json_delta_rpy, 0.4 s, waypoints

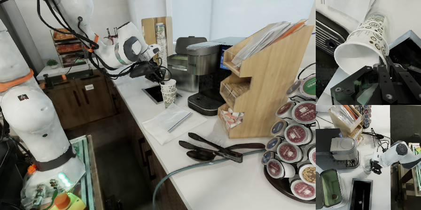R 538 169 443, 47 3 -88, -56 78 -27, 8. Camera 199 -551 762, 34 80 -49, 90 -43 -10

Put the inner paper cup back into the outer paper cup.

{"arm": {"position": {"x": 5.0, "y": 2.4, "z": -8.6}, "rotation": {"roll": 0.4, "pitch": -0.1, "yaw": -0.1}}}
